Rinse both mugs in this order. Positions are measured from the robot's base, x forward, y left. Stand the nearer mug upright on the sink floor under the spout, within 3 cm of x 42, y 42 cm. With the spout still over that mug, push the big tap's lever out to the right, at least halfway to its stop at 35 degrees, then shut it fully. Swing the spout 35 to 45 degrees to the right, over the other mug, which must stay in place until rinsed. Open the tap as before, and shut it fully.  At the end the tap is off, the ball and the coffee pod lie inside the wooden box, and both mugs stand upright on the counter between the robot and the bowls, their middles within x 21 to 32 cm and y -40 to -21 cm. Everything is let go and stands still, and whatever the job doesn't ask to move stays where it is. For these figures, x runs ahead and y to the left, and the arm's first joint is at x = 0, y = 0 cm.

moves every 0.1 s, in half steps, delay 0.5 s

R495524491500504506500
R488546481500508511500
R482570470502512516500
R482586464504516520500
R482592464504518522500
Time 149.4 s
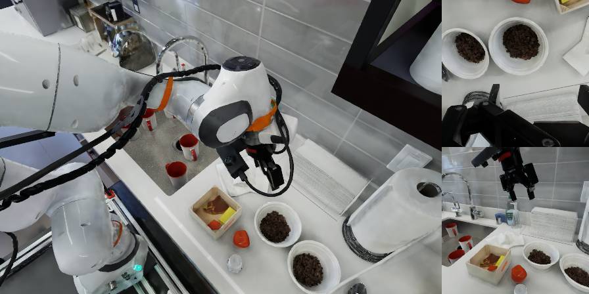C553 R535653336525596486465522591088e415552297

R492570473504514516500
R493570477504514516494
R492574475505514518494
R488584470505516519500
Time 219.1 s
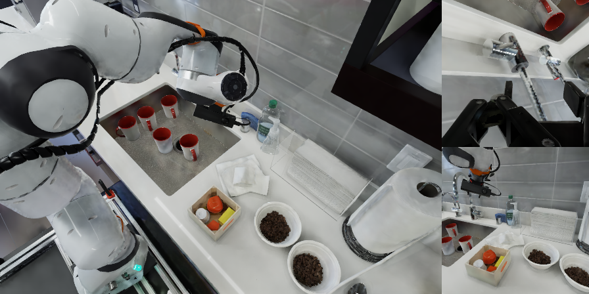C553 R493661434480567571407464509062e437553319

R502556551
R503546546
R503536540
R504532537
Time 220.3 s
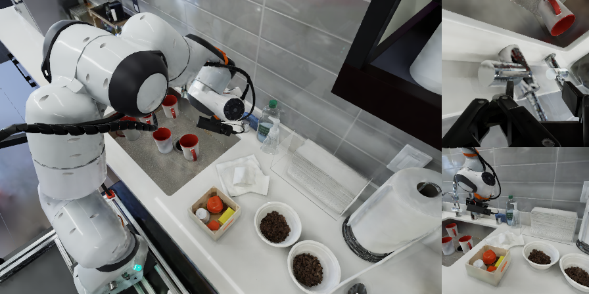C553 R490686451475562575409459503059e455565339

R510508509
R509504507
R510502505
R510502503
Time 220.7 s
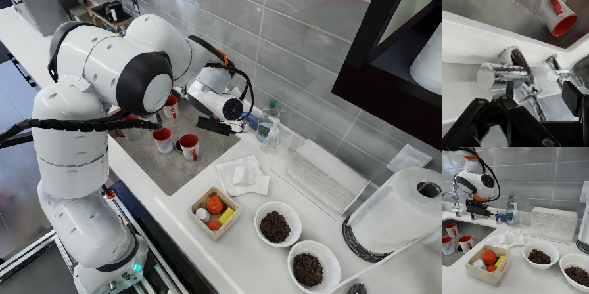C553 R489689454475561575409459503059e457567341

R510502503
R505502502
R503502503
hold
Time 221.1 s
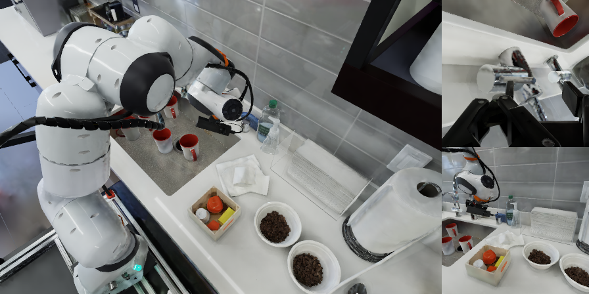C553 R489689454475561575409459503059e457567341

hold
hold
hold
hold
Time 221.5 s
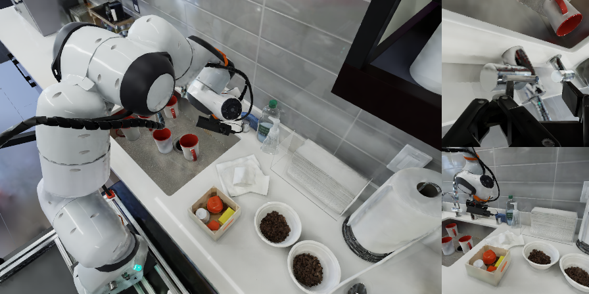C553 R490689455477562575408461505059e457567342

R495512515
R488524530
R485532540
R485538544
R496532534
R508526525
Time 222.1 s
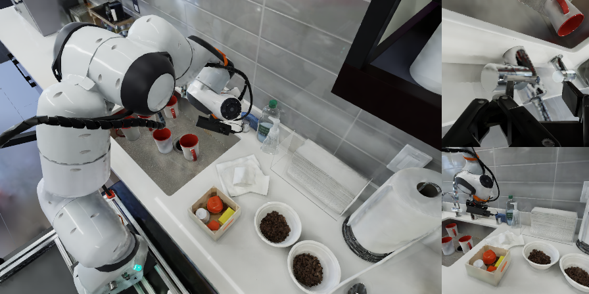C553 R490690455478562575408461505059e457568342

R524520512
R534516506
R548516496
R551514489
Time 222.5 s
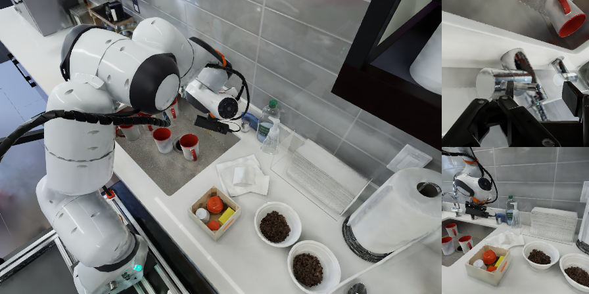C553 R487694460477563575408461505059e459571346

R550512485
R535508486
R530506488501494504500
R525506492501494504500
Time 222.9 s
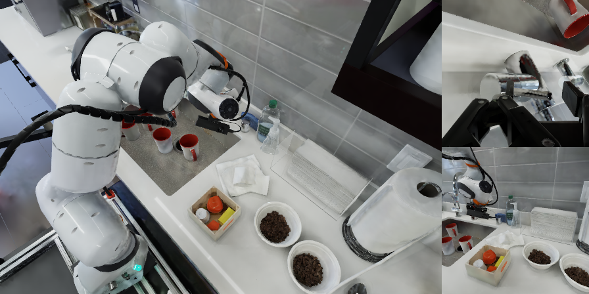C553 R490697462478563575408461506059e461574348

R523506493501494504500
R523506493501494504500
R521506494501494504500
R523506493501494504500
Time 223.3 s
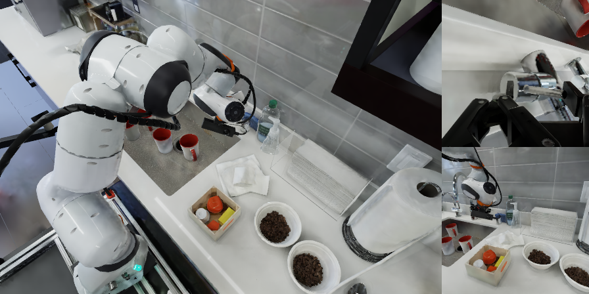C553 R496699460480563575408462508059e463575348

R519504493501494504500
R512502493501494504500
R507500495500494504500
R502498495500494504500
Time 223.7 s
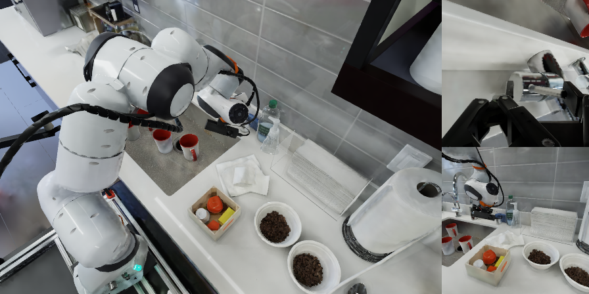C553 R499700460480563575408462507059e465576349

R502496495500494504500
R502496495500494504500
R502498495500496504500
R500498496
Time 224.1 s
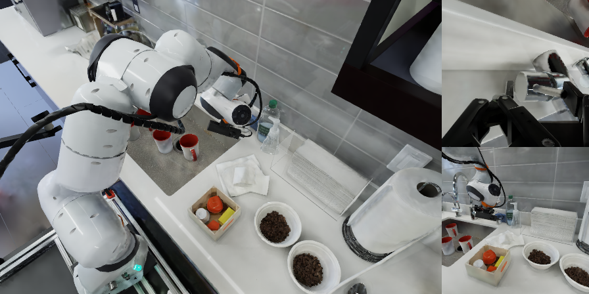C553 R502701460480563575408462507059e466577349

hold
hold
hold
hold
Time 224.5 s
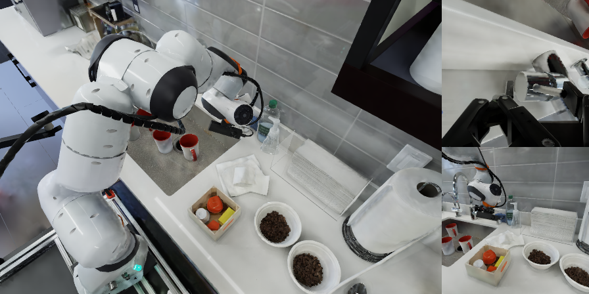C553 R502701459478562575408461505059e466578349

R470486501
R449478502
R441474502
R432470503
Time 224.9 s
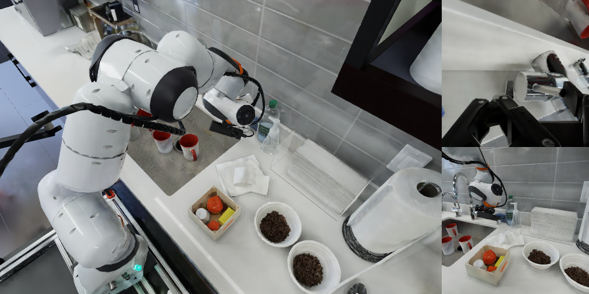C553 R502701459477562575408460505059e466578349

R436470501
R444474500
R454478497499506496500
R461482494499506496500
R459482494
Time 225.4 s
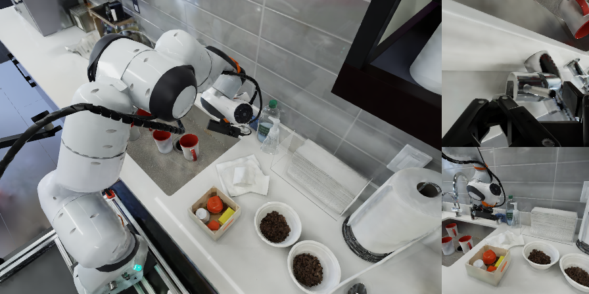C553 R497699461475561575409459502059e465577349

R458482497
R454482498
R451482502
R451484502
